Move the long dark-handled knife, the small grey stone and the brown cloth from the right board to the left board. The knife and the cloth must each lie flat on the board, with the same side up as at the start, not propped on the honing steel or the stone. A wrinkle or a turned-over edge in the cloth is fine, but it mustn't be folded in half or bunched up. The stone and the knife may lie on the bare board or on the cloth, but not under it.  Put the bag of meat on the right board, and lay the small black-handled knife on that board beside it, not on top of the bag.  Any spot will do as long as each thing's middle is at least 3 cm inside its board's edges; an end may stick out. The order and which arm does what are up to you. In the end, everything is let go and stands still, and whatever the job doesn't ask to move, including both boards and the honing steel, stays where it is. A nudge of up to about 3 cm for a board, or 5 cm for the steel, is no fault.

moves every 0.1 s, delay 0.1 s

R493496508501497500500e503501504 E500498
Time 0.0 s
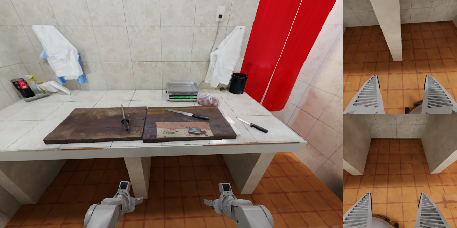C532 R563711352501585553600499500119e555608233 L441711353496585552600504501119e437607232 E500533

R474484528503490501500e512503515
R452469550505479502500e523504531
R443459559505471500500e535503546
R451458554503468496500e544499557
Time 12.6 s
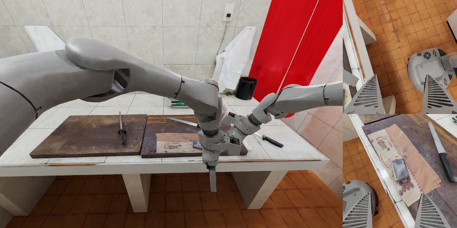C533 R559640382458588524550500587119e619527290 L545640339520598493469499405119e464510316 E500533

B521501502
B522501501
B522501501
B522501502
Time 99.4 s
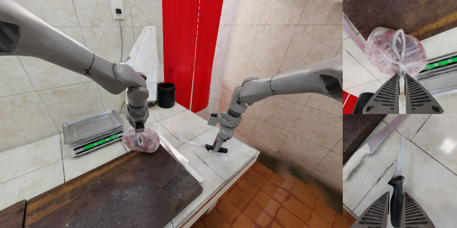C533 R560648389482598506528500596033e600530313 L455618401480585549404493474013e430489308 E500533

L528490467501511496490e480487482
L525490471501509496490e483490485
L519492478501507496490e487493488
L512494487501504497490e492495492
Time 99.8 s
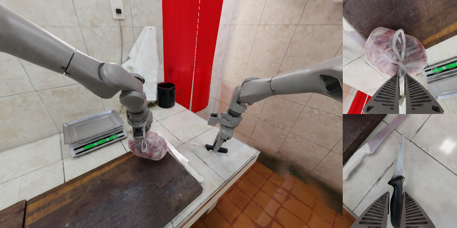C533 R560648389482598506528500596033e600530313 L466615388492585552401498488013e423484302 E500533

L505497494e497498496
L502498498
hold
hold
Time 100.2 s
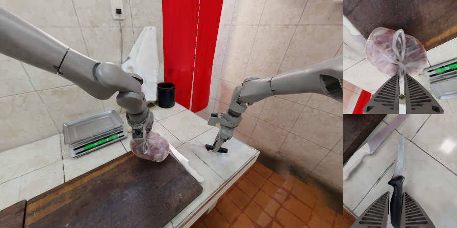C533 R560648389482598506528500596033e599530314 L468614386494585553400500490013e422483301 E500533

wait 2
R491499497500498500490e497497501
R467497489500492500490e493492504
R437493477501484501490e486486507
R415490462502477501490e481480508
R406488446502473501490e477476509
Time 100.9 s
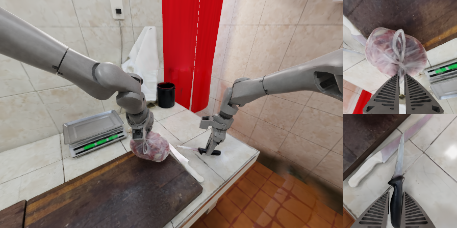C533 R544648382481598503514500599033e596527315 L468614386495585553400500490013e421483301 E500533

R411489432501472501490e474474508
R426491425500473500490e474474506
R444493426500475499490e476476504
R461495438500480499490e481480502
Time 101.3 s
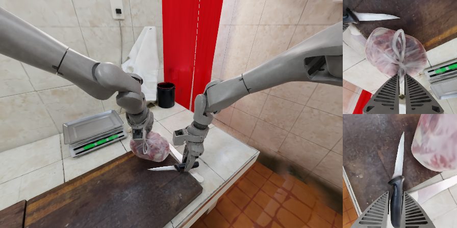C533 R511646351481598495474500596033e587518318 L468614386495585553400500490013e421483301 E500533

R478496460501487500490e488487501
R490496484501494500490e495493499
R495496498
R496496501
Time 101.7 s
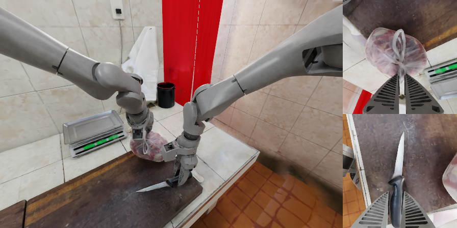C533 R507646340483598492463501593033e583514319 L468614386495585553400500490013e421483301 E500533

R496496502
R496497502
R496497501
R498498501
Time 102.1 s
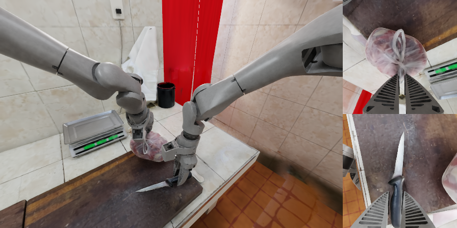C533 R506645341483598493463501593033e582514319 L468614386495585553400500490013e421483301 E500533

R499498501
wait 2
R500502500 L500504500
R500505500 L500509501
R500507500 L500512500
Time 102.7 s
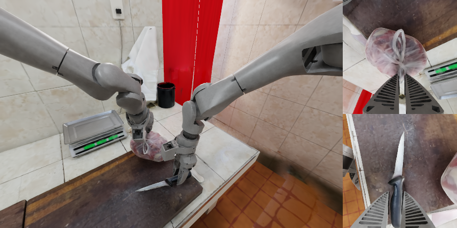C533 R506645341483598493463500593033e582514319 L468614386495585553400500490013e421483301 E500533

R500507499 L500511499
R500507499 L501509500
R501507499 L501509500
R501506499 L500508500
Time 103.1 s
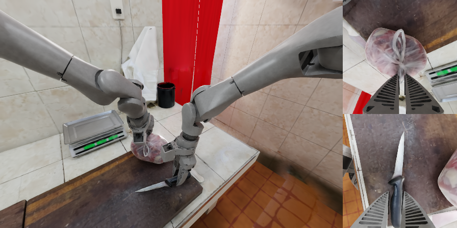C533 R506647341483598493463500593033e582515319 L468618386495585553400500490013e422485303 E500533

R501506499 L500507499
R502506499 L500506500
R502506498 L500506500
R502506498 L500506500
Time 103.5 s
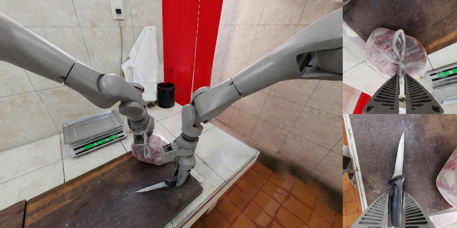C533 R506648342483598493463500593033e582516319 L468621387495585553400500490013e423487304 E500533

R502506499 L500505500
R502505499 L500504500
R502505498 L500504500
R501505498 L500504500
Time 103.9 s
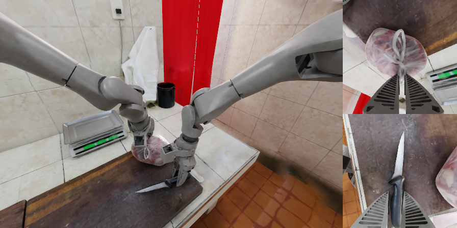C533 R506649342483598493463500593033e582517320 L468622387495585553400500490013e423488305 E500533

R502505498 L500504500
R502504498 L500503499
R502504498 L500503499
R502505498 L500503499
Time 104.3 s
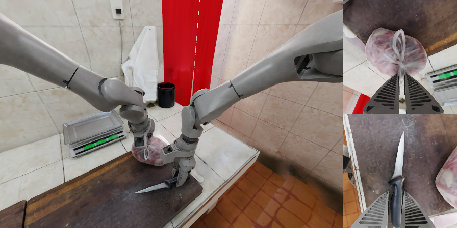C533 R506650342483598493463500593033e581517320 L468623387495585553400500490013e423489306 E500533

R502505498 L500504499
R501503499 L500504499
R501503499 L500504500
R501504499 L500503500
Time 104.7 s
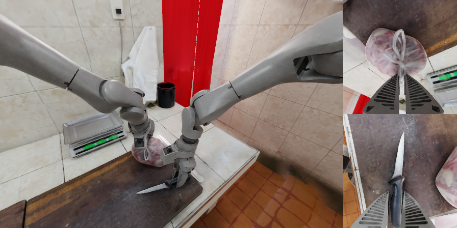C533 R506651341483598493463500593033e581518320 L468625387495585553400500490013e424489306 E500533

R501504499 L500503500
R501503499 L500502500
R501502499
R501502499
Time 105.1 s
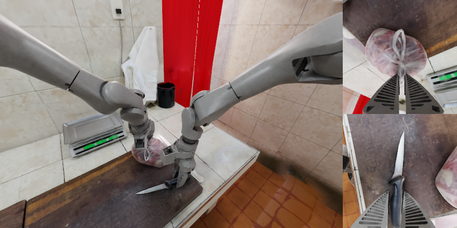C533 R506652341483598493463500593033e581518320 L468625387495585553400500490013e424490307 E500533

R501502499
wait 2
R501501500500500500526 L500500500500500501526
R501500500500500500526 L500500500500500501526
R501500500500501500525 L500500499500500500521
R500499500500501500505 L499502496
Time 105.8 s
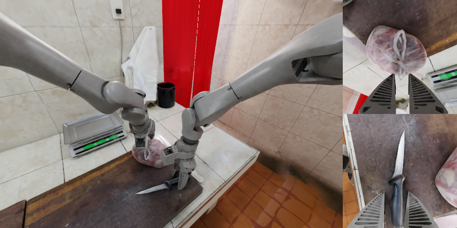C533 R506652341483598493463500593055e581518320 L468625388495584553400500490036e424490307 E500533

L499502496
L499502497
L499501498
R500493499 L500495498
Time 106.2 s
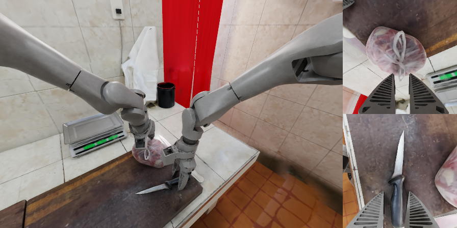C533 R506652342483598493463500593058e582518320 L468625387495585553400500490037e424489306 E500533

R500488499 L500488499
R499483501 L500484499
R498481502 L501483500
R498481502 L501483499
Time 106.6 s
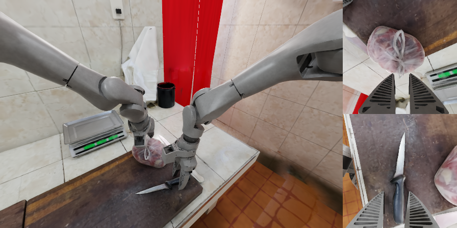C533 R507648341483598493464501593058e582515319 L468621387494585553400499490037e423487305 E500533

R498487502 L501489500
R498487502 L501489500
R498484501 L500486499
R498481502 L500482500
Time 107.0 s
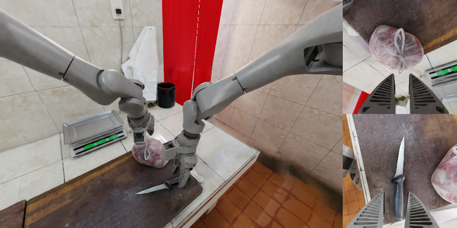C533 R507644341483598493464501593058e583513318 L468617387494585553400499490037e423485303 E500533

R498481502 L501482500
R498482502 L501483500
R498488502 L501489500
R498493502 L500495500
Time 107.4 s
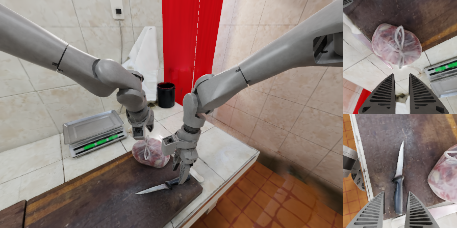C533 R507638341483598493464500593058e583509317 L468611387494585553400499490037e422482300 E500533

R498496501 L500498499
R498496501
R499498500
hold
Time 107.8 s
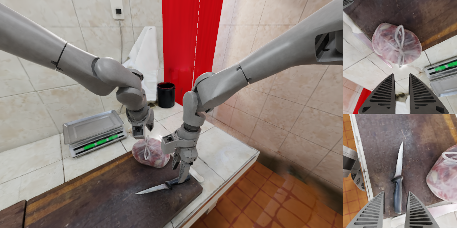C533 R506637341483598493464500593058e584509317 L468611387494585553400500490037e421482300 E500533

hold
hold
hold
hold
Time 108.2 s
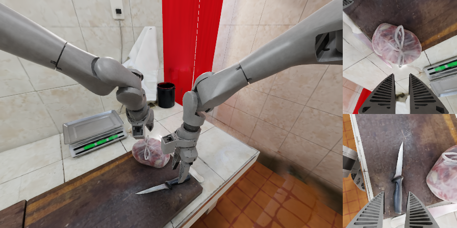C533 R506637341483598493464500593058e584508317 L468611387494585553400500490037e421482300 E500533

hold
hold
hold
hold
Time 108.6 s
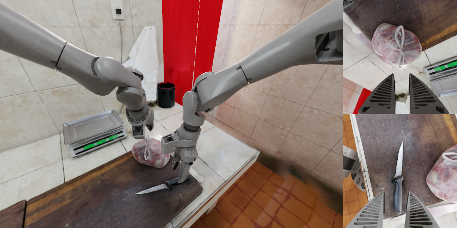C533 R506637341483598493464500593058e584508317 L468610387494585553400500490037e421482299 E500533

hold
hold
hold
hold
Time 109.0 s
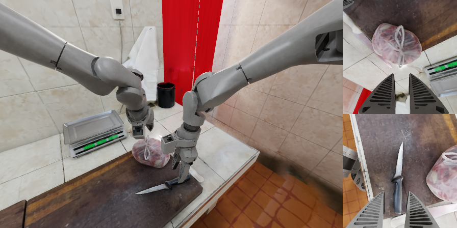C533 R506637341483598493464500593058e584508317 L468610387494585553400500490037e421482299 E500533

done
